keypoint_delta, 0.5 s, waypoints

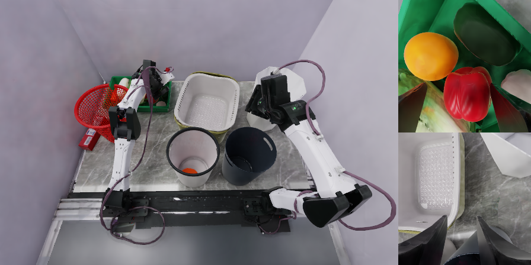R 226 560 454, 2 63 78, 94 25 -23, 41. L -245 787 754, 10 79 60, 60 44 -67, 87. Camera 864, 2 86 51, 100 -2 0

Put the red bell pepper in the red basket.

R500500500496499501504501499 L497517500501505489497506498
